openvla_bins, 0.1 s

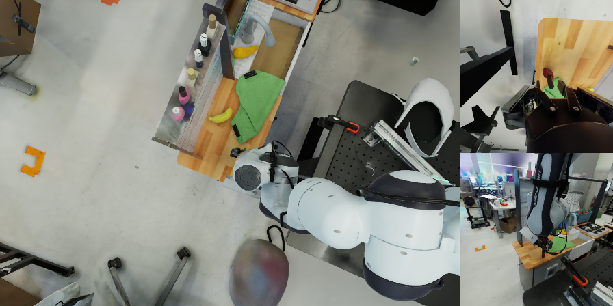R 77 4 1179, 9 -18 98, -95 -32 3, 47. Camera 1259, 0 -5 -100

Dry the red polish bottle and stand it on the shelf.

128 128 128 128 128 128 138
